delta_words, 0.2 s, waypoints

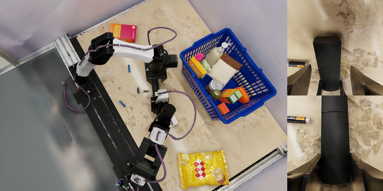R 70 1163 268, -13 49 86, 99 2 13, 38. L 59 1139 368, -1 100 0, 99 1 13, 52. Camera 1184, -1 97 24, 100 1 0

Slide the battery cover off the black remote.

R right 3 down 5 away 1 tipaway 1 tipright 1 close 38 L open 1
